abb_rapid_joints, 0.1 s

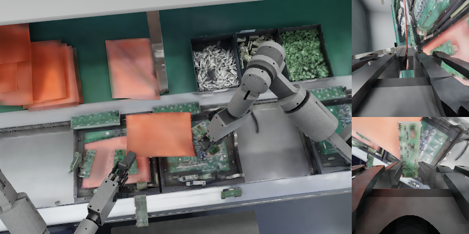R joints 137 -89 -113 -82 36 111 26, 344 -92 278, -3 17 -98, 46 -87 -16, 34. L joints 45 78 55 -91 40 103 -54, 345 152 230, 83 -49 -28, -24 14 -96, 3. Camera 18 53 1238, 40 -5 -91, -12 -99 0
T_ROB_R: MoveAbsJ [136.8,-88.8,-113.3,-82.5,36.4,111.5,25.8], vmax, fine, tool0;
T_ROB_R: g_MoveTo 34.0;
T_ROB_L: MoveAbsJ [44.9,78.5,55.4,-91.0,40.0,102.6,-54.2], vmax, fine, tool0;
T_ROB_L: g_MoveTo 2.6;

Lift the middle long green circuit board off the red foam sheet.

T_ROB_R: MoveAbsJ [135.8,-84.8,-115.5,-85.6,42.2,108.0,12.4], vmax, fine, tool0;
T_ROB_R: g_MoveTo 24.1;
T_ROB_L: MoveAbsJ [44.4,71.4,58.8,-91.3,45.2,103.6,-59.4], vmax, fine, tool0;
T_ROB_L: g_MoveTo 0.0;
